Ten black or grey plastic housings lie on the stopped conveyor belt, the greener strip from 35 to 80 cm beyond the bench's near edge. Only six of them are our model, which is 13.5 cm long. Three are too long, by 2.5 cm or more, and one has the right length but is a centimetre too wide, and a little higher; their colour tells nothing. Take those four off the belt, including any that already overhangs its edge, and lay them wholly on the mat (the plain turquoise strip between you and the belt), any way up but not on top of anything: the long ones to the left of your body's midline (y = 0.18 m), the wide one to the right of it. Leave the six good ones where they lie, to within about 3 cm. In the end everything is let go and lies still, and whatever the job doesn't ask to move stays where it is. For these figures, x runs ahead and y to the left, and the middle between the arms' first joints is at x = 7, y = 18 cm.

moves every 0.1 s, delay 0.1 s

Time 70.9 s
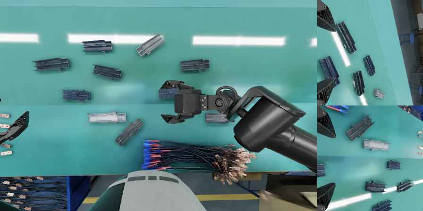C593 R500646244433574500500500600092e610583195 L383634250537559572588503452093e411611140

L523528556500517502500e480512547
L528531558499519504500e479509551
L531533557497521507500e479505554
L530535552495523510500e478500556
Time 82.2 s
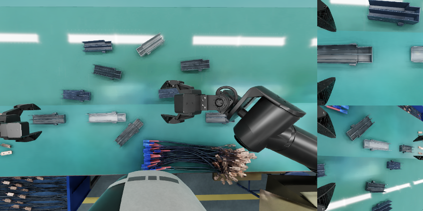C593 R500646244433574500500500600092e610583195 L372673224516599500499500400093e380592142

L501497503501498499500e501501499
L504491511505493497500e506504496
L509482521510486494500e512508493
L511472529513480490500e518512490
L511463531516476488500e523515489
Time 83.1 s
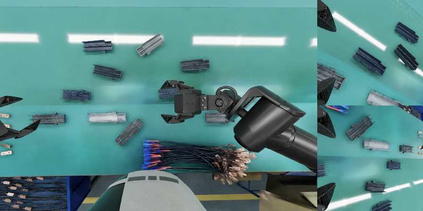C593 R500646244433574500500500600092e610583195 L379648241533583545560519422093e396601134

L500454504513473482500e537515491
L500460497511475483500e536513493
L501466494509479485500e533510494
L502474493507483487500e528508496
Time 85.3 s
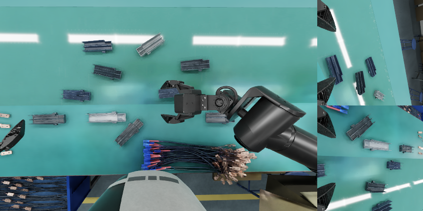C593 R500646244433574500500500600092e610583195 L380627239530560574592502461093e415608130

done
